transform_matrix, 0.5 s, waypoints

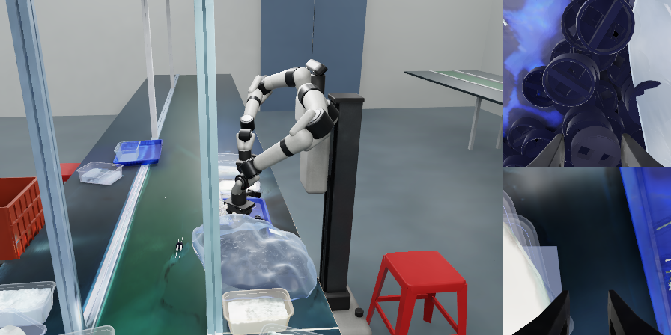R 281 -50 107, -3 0 -100, 29 96 -1, 20. L 336 289 56, -1 -6 -100, -70 71 -4, 31. Camera 449 1797 833, -10 -93 -34, -99 10 0
right matrix: -0.955 0.295 -0.030 0.281 0.295 0.956 -0.002 -0.050 0.028 -0.011 -1.000 0.107; gripper: 0.020
left matrix: -0.711 -0.704 -0.009 0.336 -0.702 0.710 -0.060 0.289 0.048 -0.036 -0.998 0.056; gripper: 0.031

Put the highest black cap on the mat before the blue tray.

right matrix: -0.997 -0.078 -0.015 0.281 -0.078 0.997 -0.013 -0.011 0.016 -0.012 -1.000 0.102; gripper: 0.019
left matrix: -0.710 -0.704 -0.011 0.334 -0.703 0.709 -0.059 0.289 0.050 -0.034 -0.998 0.080; gripper: 0.018
